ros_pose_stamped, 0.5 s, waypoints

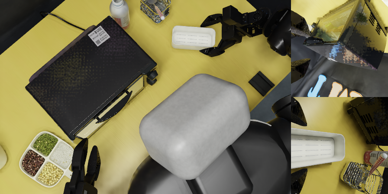R 401 -288 28, 35 61 -71, 86 -50 0, 92. L 199 205 250, 80 -50 -33, 45 14 88, 50. Camera 92 85 1173, 17 -8 -98, -44 -90 0
right_pose: {position: {x: 0.4009, y: -0.2878, z: 0.0278}, orientation: {x: -0.801, y: -0.459, z: -0.331, w: 0.193}}
right_gripper: {position: 0.0920}
left_pose: {position: {x: 0.1988, y: 0.2055, z: 0.2499}, orientation: {x: 0.629, y: 0.521, z: 0.185, w: 0.547}}
left_gripper: {position: 0.0504}

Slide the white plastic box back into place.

right_pose: {position: {x: 0.3944, y: -0.3005, z: 0.0868}, orientation: {x: -0.802, y: -0.458, z: -0.331, w: 0.193}}
right_gripper: {position: 0.0924}
left_pose: {position: {x: 0.1989, y: 0.2055, z: 0.2499}, orientation: {x: 0.629, y: 0.520, z: 0.185, w: 0.547}}
left_gripper: {position: 0.0503}
